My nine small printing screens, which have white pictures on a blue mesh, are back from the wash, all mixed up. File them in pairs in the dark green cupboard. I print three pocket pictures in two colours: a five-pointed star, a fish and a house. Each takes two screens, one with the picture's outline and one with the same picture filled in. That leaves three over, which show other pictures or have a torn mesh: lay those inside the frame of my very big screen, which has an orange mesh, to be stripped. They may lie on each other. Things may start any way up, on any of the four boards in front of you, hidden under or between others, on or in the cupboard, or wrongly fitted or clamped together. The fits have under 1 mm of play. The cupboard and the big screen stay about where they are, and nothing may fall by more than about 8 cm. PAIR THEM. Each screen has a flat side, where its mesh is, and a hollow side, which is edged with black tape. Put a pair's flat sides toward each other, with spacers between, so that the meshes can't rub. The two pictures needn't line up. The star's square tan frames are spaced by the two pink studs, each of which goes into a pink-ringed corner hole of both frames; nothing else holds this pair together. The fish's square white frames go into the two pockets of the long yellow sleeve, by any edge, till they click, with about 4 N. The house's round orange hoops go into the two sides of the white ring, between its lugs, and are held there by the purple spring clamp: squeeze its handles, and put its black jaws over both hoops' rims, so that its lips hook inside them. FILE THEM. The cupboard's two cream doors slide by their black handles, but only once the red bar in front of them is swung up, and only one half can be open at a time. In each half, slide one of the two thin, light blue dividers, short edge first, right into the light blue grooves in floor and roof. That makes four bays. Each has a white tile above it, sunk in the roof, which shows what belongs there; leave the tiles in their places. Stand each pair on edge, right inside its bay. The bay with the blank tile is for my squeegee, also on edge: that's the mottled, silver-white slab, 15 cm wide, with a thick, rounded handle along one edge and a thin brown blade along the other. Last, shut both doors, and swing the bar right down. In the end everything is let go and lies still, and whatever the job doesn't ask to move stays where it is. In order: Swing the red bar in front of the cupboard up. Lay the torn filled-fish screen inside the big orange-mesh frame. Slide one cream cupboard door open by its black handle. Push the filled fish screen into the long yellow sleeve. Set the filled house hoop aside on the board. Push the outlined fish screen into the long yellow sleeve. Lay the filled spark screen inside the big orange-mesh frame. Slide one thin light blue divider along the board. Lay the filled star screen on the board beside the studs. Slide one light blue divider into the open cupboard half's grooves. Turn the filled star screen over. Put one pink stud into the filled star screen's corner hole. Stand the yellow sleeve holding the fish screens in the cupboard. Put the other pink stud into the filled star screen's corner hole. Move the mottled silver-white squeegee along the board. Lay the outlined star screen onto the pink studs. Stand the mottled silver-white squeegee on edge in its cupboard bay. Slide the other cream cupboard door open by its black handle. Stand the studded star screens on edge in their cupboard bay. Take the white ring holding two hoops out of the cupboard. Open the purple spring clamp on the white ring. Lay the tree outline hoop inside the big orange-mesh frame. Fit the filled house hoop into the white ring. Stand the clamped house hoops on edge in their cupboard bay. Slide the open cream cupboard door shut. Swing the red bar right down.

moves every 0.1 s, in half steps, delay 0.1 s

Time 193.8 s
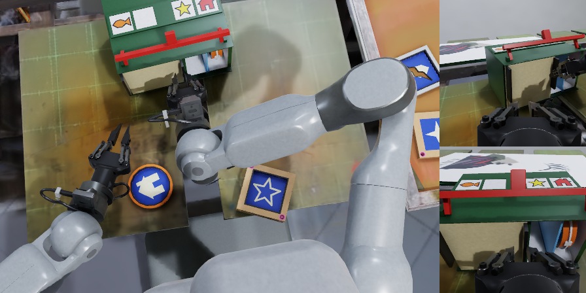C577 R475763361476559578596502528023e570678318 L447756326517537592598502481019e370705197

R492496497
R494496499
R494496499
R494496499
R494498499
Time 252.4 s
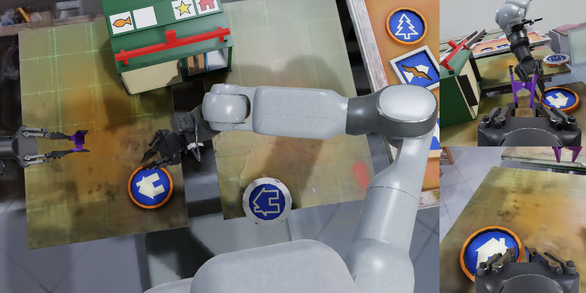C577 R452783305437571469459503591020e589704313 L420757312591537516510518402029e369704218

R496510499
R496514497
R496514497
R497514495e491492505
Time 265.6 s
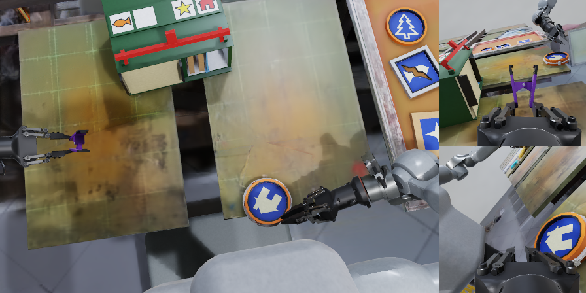C577 R536767271411529465498575567020e644674249 L420757312591537516510518402029e369704218

R506496501498510498530
R510492500497518495530
R522494491493526495520
R530494490490534498505
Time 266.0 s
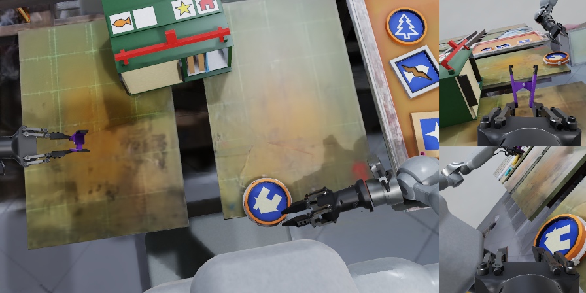C577 R537766272408529474505575566047e642669249 L420757312591537516510518402029e369704218

R537506483485544508500
R539514482481550515500
R534528479476548523500
R525536482473546528500
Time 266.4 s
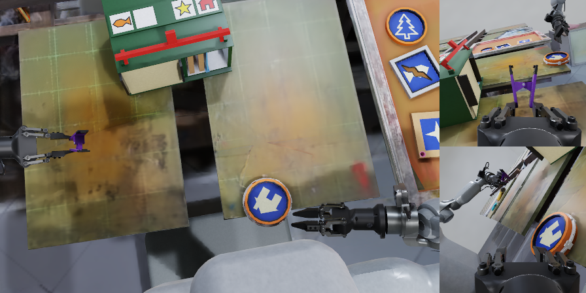C577 R543765271402519503518582555049e641663249 L420757312591537516510518402029e369704218

R513542484471546530500
R502544484471544530500
R494542487471544530500
R490542488469544530500
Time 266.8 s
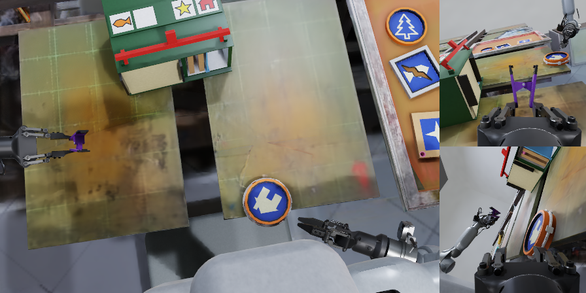C577 R546773272408501538514594531049e644684251 L420757312591537516510518402029e369704218

R484540487469542528500
R479538489470540526500
R479530491475534520500
R481524491479528517500
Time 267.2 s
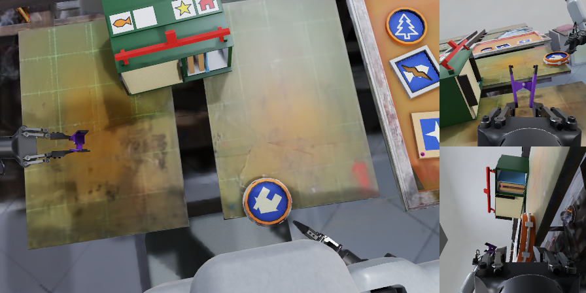C577 R545780272421497562505599511049e644701249 L420757312591537516510518402029e369704218

R485514492486518512500
R485508492493512509500
R492504497495506505500
R495502495e502504488
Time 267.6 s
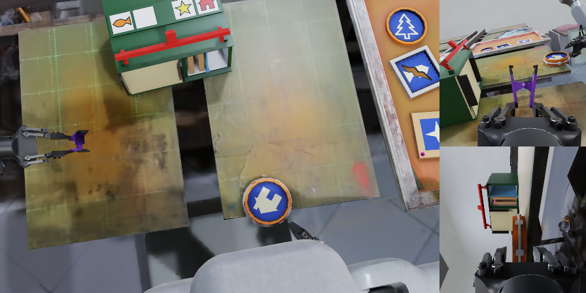C577 R543782271430497572498600502049e643710247 L420757312591537516510518402029e369704218

hold
hold
hold
hold
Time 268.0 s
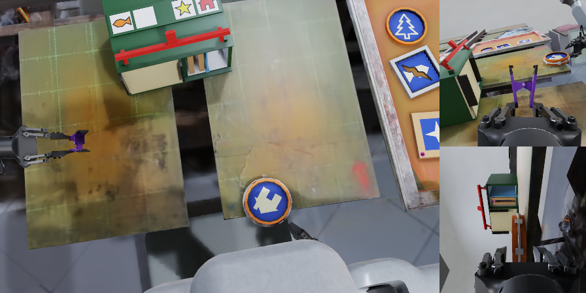C577 R543783271430497572498600502049e643711245 L420757312591537516510518402029e369704218

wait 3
R489500508
R481500517
R481494519
R488494512
